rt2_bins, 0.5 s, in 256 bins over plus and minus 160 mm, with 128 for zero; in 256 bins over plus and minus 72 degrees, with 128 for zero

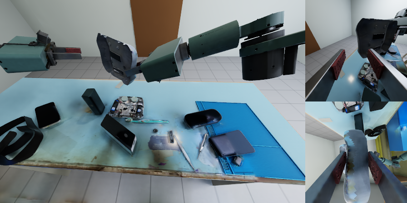R 739 64 232, 20 88 -42, -95 28 13, 33. L 807 258 251, 44 -87 -22, -89 -45 2, 37. Base. Camera 466 0 403, 65 2 -76, 1 -100 -2

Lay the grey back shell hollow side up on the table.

0 128 128 128 128 128 128 255 142 82 116 125 126 134 151 128 128 128
